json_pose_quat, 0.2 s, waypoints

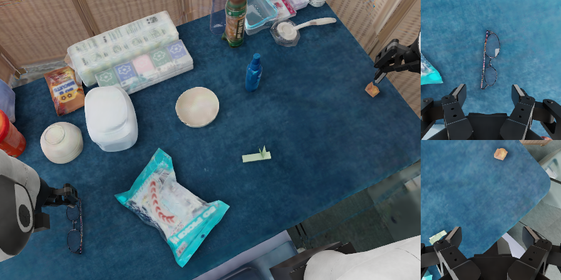R 295 -492 274, 0 0 -100, -70 -71 0, 85. L 404 256 121, 0 0 -100, 19 98 0, 64. Camera 136 4 836, 35 -16 -92, -42 -91 0
{"right": {"position": [0.295, -0.492, 0.274], "rotation": [0.000, 0.925, -0.380, 0.000], "gripper": 0.085}, "left": {"position": [0.404, 0.256, 0.121], "rotation": [0.000, 0.097, 0.995, 0.002], "gripper": 0.064}}

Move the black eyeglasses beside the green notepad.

{"right": {"position": [0.295, -0.491, 0.275], "rotation": [-0.002, 0.924, -0.383, -0.003]}, "left": {"position": [0.411, 0.256, 0.110], "rotation": [0.000, 0.133, 0.991, 0.002]}}
